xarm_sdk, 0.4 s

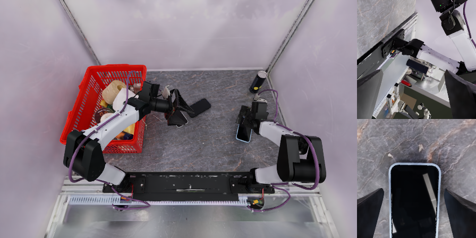R 332 -343 36, 64 -21 -74, -33 -94 -2, 84. L 255 1 232, 6 -91 -41, 14 -40 91, 84. Camera -109 17 851, 49 3 -87, 1 -100 -3
right.set_servo_cartesian([331.9, -342.6, 35.9, -178.3, -42.2, -20.3])
right.set_gripper_position(850)
left.set_servo_cartesian([254.5, 1.1, 232.5, 114.2, 5.7, 6.5])
left.set_gripper_position(850)

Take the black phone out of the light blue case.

right.set_servo_cartesian([333.1, -343.6, 34.6, -178.6, -41.9, -20.2])
left.set_servo_cartesian([256.0, 0.9, 233.7, 114.1, 5.0, 6.6])
